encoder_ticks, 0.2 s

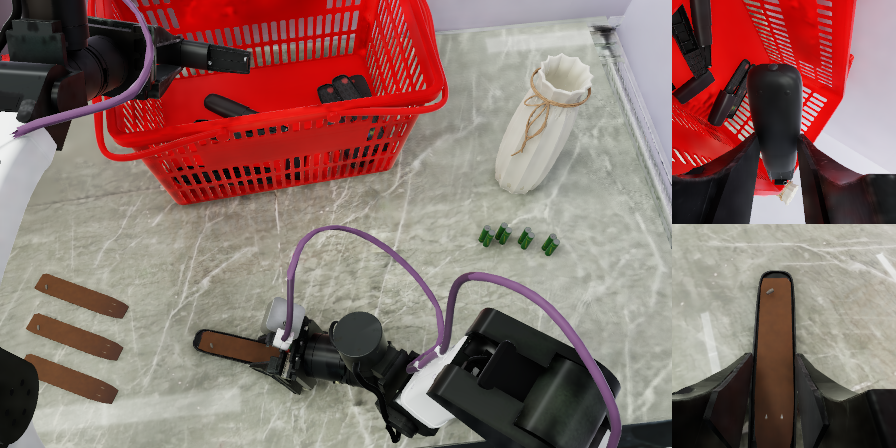R joints 53 123 41 65 -22 -7, 239 105 18, 24 93 -26, 97 -25 1, 35. L joints -6 112 112 -40 4 -86, 536 200 286, 77 -15 -62, 61 -13 78, 32. Camera 14 0 870, 44 0 -90, -1 -100 0
2649,3446,2517,2787,1799,1970,35,1981,3317,3324,1597,2091,1065,32

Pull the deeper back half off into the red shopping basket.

2649,3446,2517,2787,1799,1970,0,1976,3322,3325,1637,2096,1062,0
